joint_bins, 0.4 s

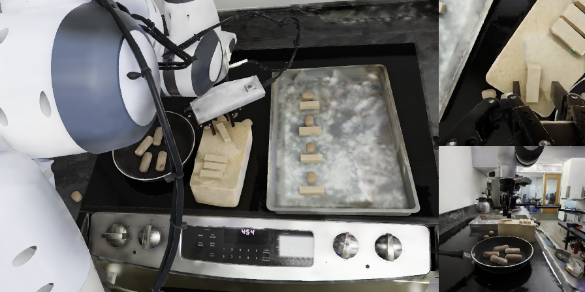R joints 7 24 -7 -121 5 145 -34, 582 3 116, 1 0 -100, -50 87 -1, 42. Camera -4 -208 872, 56 22 -80, 14 -98 -17

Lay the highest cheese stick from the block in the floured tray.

127 134 129 130 129 132 127 121
